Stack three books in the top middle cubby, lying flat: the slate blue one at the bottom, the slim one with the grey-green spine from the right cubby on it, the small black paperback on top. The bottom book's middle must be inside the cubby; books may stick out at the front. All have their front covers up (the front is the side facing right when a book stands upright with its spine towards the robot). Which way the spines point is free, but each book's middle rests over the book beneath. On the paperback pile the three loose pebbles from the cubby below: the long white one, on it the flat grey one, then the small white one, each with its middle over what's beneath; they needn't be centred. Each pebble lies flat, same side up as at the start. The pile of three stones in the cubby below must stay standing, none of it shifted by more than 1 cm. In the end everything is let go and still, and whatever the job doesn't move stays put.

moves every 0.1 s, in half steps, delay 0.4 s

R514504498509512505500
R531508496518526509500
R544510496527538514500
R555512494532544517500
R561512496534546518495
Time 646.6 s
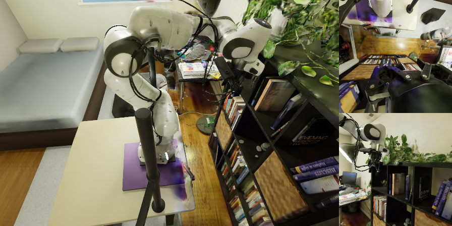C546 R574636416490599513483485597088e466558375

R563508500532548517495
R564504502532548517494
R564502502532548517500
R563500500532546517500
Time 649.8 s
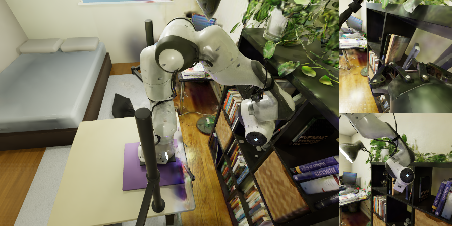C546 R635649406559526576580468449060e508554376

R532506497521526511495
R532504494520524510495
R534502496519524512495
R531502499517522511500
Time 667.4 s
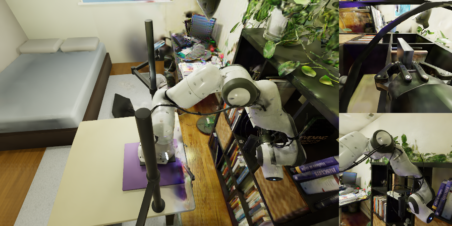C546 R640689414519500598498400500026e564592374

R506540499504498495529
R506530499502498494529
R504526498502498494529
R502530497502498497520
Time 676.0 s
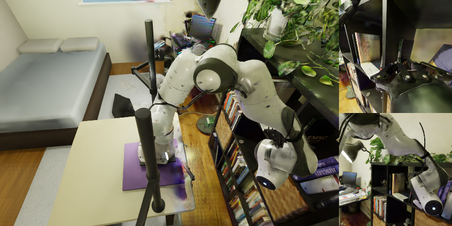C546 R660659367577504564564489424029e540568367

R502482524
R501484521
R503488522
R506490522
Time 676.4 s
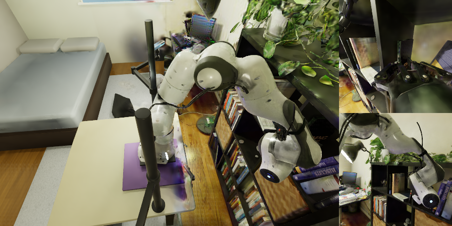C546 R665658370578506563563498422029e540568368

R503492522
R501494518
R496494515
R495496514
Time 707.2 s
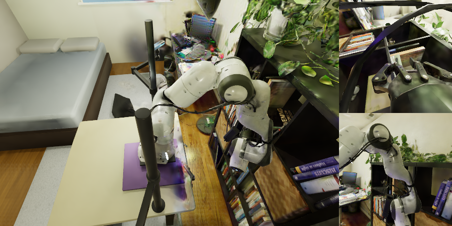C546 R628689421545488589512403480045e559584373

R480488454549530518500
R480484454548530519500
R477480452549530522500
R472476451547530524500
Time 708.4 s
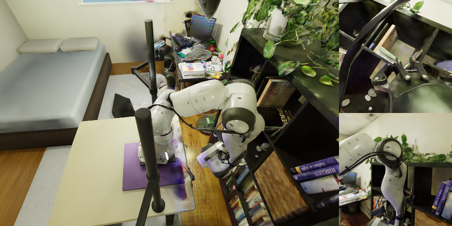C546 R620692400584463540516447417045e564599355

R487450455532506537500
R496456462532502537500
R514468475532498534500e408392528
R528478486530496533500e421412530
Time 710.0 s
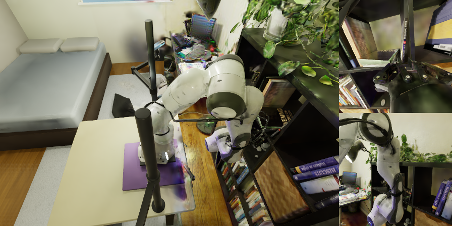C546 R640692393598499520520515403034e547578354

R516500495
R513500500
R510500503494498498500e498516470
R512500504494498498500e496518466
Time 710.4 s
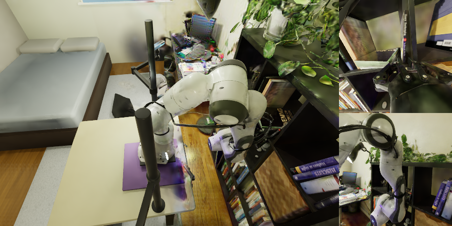C546 R645694393598501519519519404034e549581351

R510500503494498498500
R503500502494498498500
R496500505492496497500
R492498507492496497500
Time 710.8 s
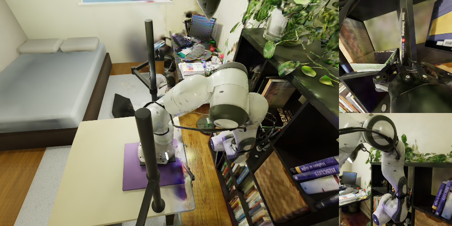C546 R649694392598501518518520404034e549583349

R492498507492496497500
R492496507492496497500
R492498507492496497500
R491498505
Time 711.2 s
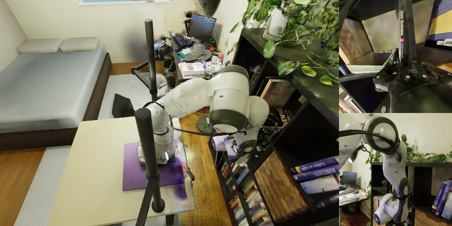C546 R650695392599501517517521404034e549584347

R492500504
R495500504
R495500504
R495498504
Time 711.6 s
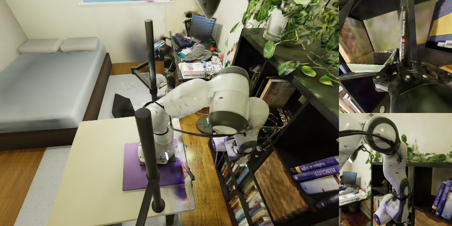C546 R650694392598500518518518403034e549585346

R496498502
R497498500
hold
hold
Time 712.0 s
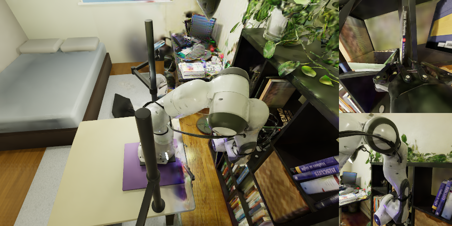C546 R650694392598500519519517403034e549585345

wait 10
R507498500
R513500503
R513500503
R519500505e501514483
R525500507e501518478
R531500506
R528508504
R529514505
R530516508e507536468
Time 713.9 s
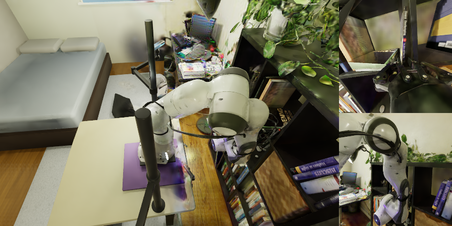C546 R650694393598500519519517403034e549585345

R527518508e507536468
R525518507
R520520503
R518520503
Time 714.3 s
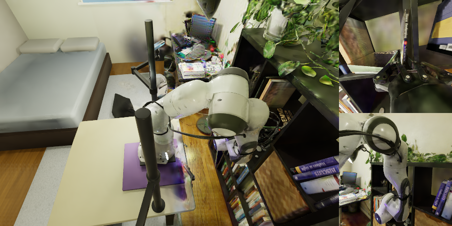C546 R652692393598499519519516403034e548585344

R518520503
R516518505
R516516505
R510514503
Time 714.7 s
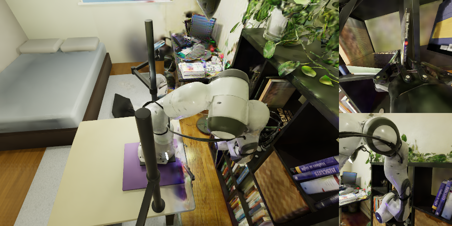C546 R653692393598499519519516403034e548586343

R506510502
R502504501
hold
R497496500
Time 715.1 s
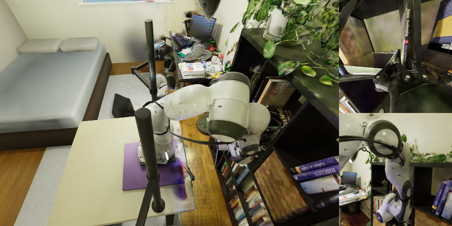C546 R654693394598500519519516403034e549588342

R497494500
R497494500
R496494499
R496496499
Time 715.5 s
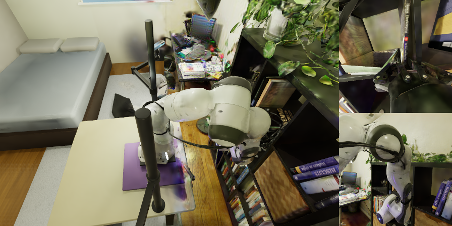C546 R655695394598500519518517403034e550591340

R496496499
R496496499
R496496499
R496496499
R496496499
R496496499
R494498501
R494498501
R497500500
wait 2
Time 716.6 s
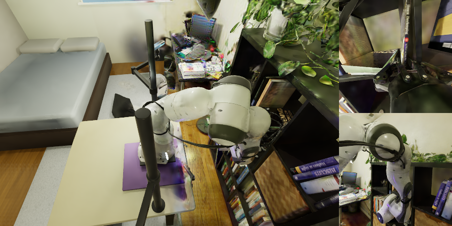C546 R656695394598500519519517403034e549590340

hold
R502502494496504499484
R504502488491506498484
R504502488491506498468
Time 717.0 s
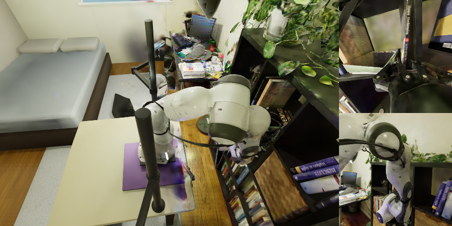C546 R655694394598500519519516403034e549589340

R503502490491506498483e499506494
R503502492494506498484e500506493
R503502492496506499488
R503502492497506500488
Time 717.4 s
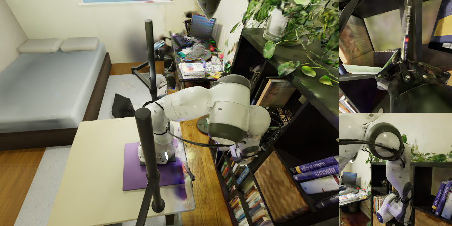C546 R655694394598500519519515403017e549589340

R503502492497506500488
R503502492498506499490
R504502495
R502502497
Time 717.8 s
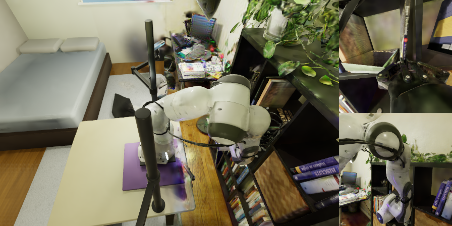C546 R655694394598500519519513403013e549589340

hold
R496492499
R489482501
R466464499
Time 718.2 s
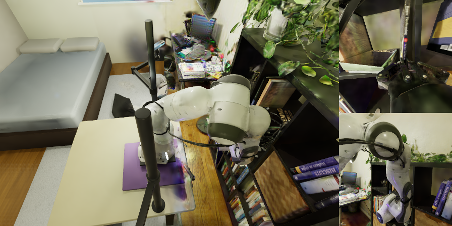C546 R655694393598500518518512402013e549589340

R447448497e446450494
R441440498485496496490e441436505
R446438499469494494490
R456444501455492493490
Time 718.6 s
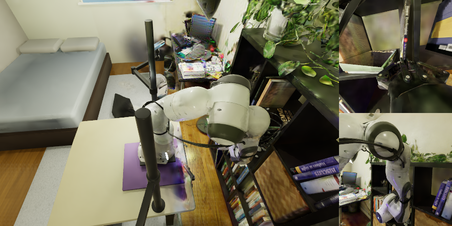C546 R654694392599501516516512402013e548589339

R465448509449488491490
R475450513446488491490e465426562
R479452514445488490490e465432562
R482458517445488490490
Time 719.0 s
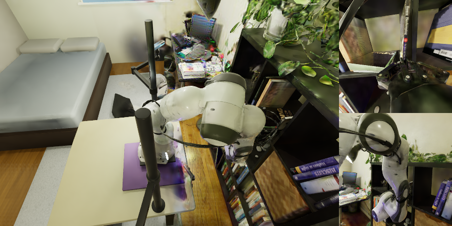C546 R647689392599500515515505401013e542585337

R482464514445490490490
R485468513445490490490
R486468515443490489490
R490468520444490487490e477456556
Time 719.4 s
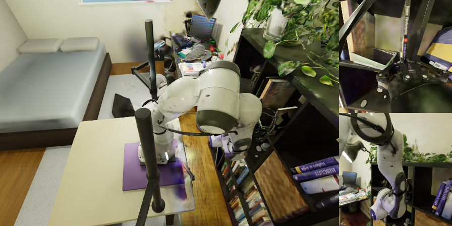C546 R644684393598500519518478404013e538577342

R491468521444490487490e479460557
R493470522444490487490
R494472521444490487490
R496474522444490487490
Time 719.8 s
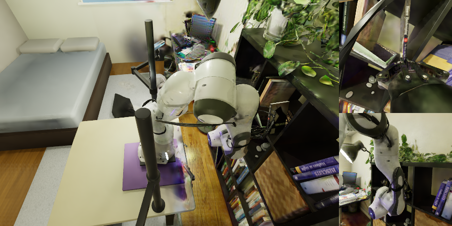C546 R641681393598501521519452415013e536573347

R497476520444490487490
R500480520444490487490
R502486517444492487490
R507492513445494486490e500488530
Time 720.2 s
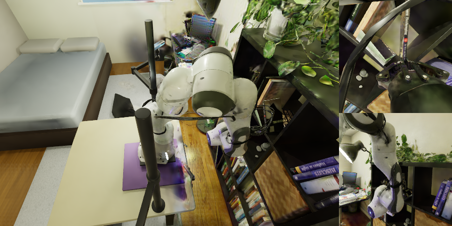C546 R640679395597501524517429432013e534570350

R511496511447494484490e505496519
R520504507448496483490
R526514505448498483490
R535520504457500484490
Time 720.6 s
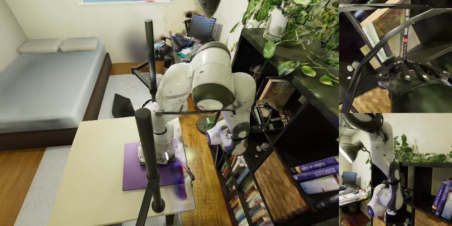C546 R639679398597502526513411456013e534568354

R542524504467500487490
R546526503476502489490e544546466
R544524501482502491490e539546462
R540522500488502493490
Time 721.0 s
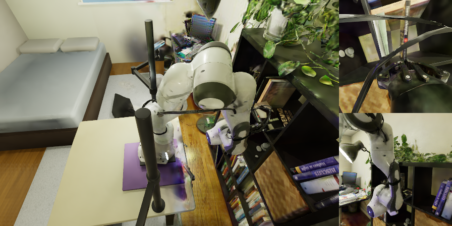C546 R639680398597502526507402483013e535569354

R536520500494500495490
R532518497
R531516499e523538467
R529516502e521538466
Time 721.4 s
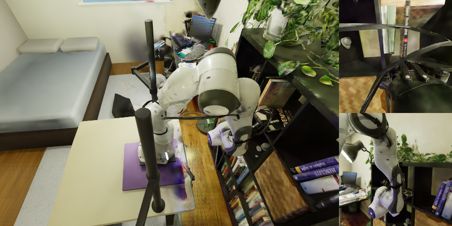C546 R642684398597502525502400499013e539573352

R525512507502496497490
R521506509502494497490
R519502512504494495490
R516496512504492495490
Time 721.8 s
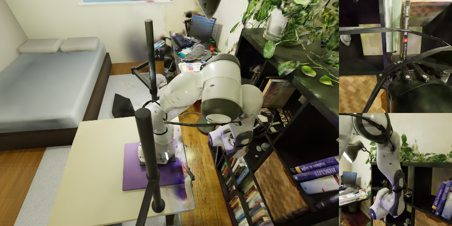C546 R644686397597502523502400501013e542576349

R516494512504492495490
R516492512504492495490
R514494508502494497490
R509498505
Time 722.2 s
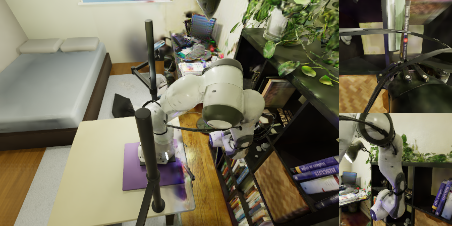C546 R645688397598502521502400501013e543579346

R505502504
R500504503
R499504502
hold
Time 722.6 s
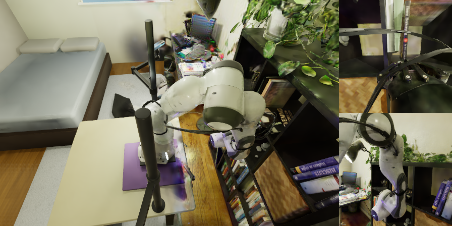C546 R647687398597500524500400501013e543580346

hold
hold
hold
hold
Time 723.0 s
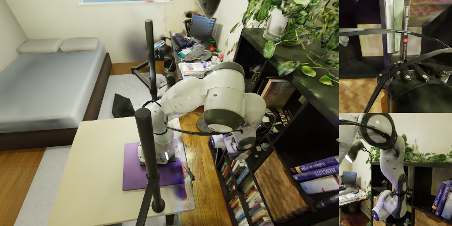C546 R647688398597500524500400501013e544581345

R504500501
R510502503
R515506504497498500490
R515508507
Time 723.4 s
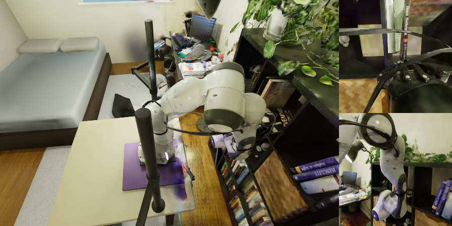C546 R647688398597500525500400500013e544581345

R514512508e507520480
R511518509e509526475
R507518508
R505518504
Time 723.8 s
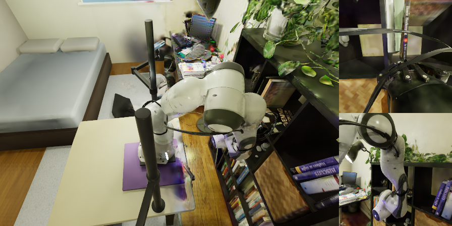C546 R648688398597500525500400500013e544581345

R503514502
R502510501e501518478
R500508503494502501490e501514483
R500506503494502501490
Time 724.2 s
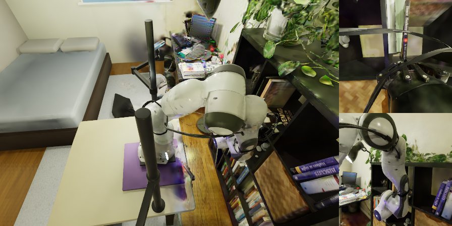C546 R649689398597501526501400500013e545582343

R500504503
R502504501
R502504501
hold
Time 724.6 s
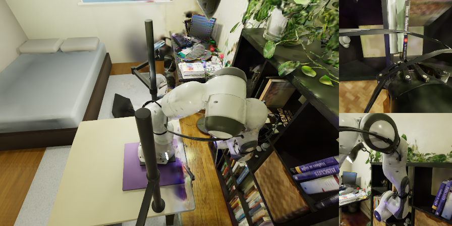C546 R649690398597501526501400499013e545584342

hold
hold
hold
hold
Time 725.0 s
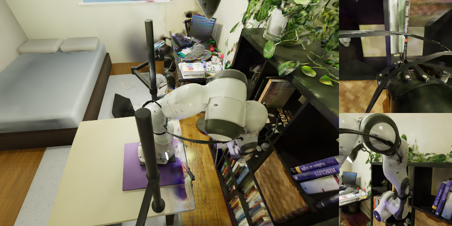C546 R650690399597501526501400501013e545585340

R500500497500502500520
R500500497500502500520
R500500497500502500520
R500500497500502500510
R498502496
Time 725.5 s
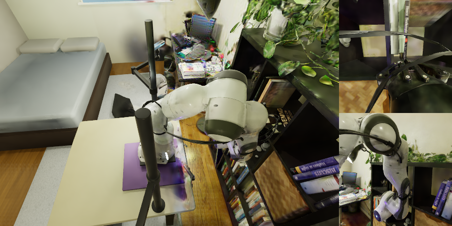C546 R650691399597501526501400501013e545585340

R498502496
hold
hold
hold
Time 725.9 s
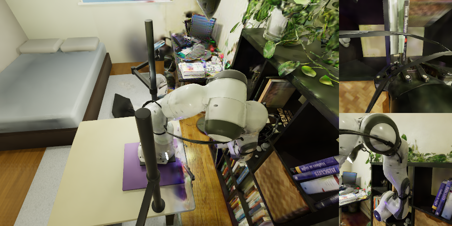C546 R650690399597501526501400501032e545585340

hold
hold
R468500493
R438500485
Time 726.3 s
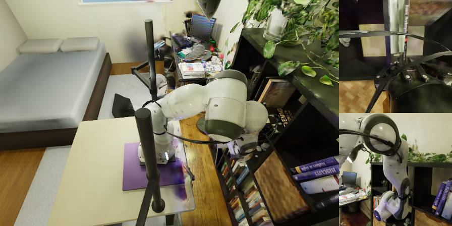C546 R650690399597501525501400501032e545585340

R417486474496492512505
R406470465492486524505
R419456468491482525500
R432450473487472533505
R440454479484466538500
R455466486480462543509
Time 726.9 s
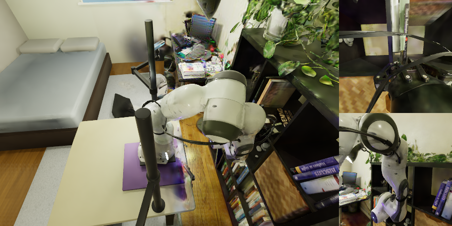C546 R644692397597504523504400501035e542583340

R467476487477464543505
R479490491477464546508
R491498495480466545500
R498508499482470547508
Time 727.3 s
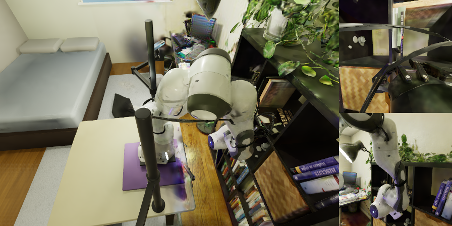C546 R637689393594517531517401505042e532570347

R502516501482472547505
R501526508482474547510
R499532514481476548505
R497544520479480547509
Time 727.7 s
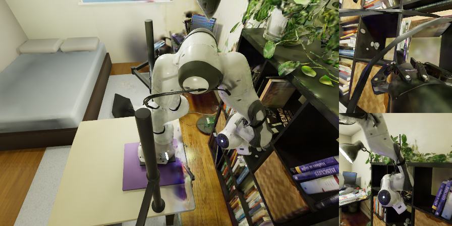C546 R632688392580540545536409519050e524561362

R496552525477482546500
R494564528473484542508
R494572528470486540500
R496578528464486533500
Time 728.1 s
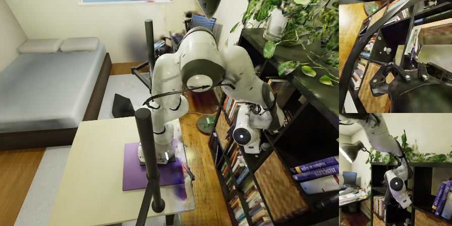C546 R629693394557565551554424536060e525561364

R496584528462488529500
R503562520469492517500
R508562519469492511500
R513566520465490509500
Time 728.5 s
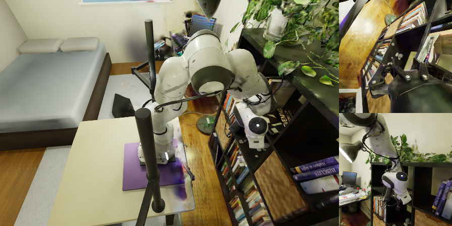C546 R624703400533582546565444552068e532564365

R516562515467490507500
R523570523468490503500
R531574529466486499500
R535576527467486497500
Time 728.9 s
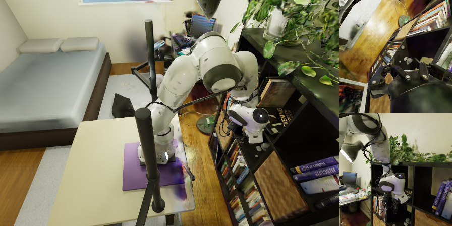C546 R621713405520591536566460563068e539567371

R544582529468486493500
R550584531469484488500
R554586531468482486500
R561588529471480482500
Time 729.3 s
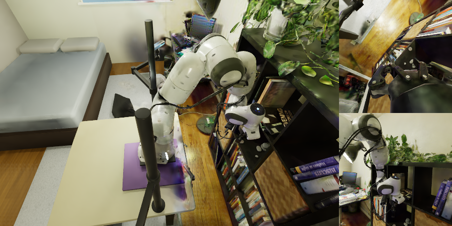C546 R618724409512597522563475574068e546571382

R567588531472480481500
R572586530474478478500
R566562523480484480500
R573560523483482477500
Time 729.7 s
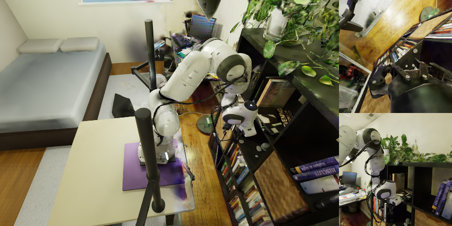C546 R619738414512599507554488583068e553581400

R579560525484482475500
R586564529485478473500
R576552526488480476500
R582554528489478474500
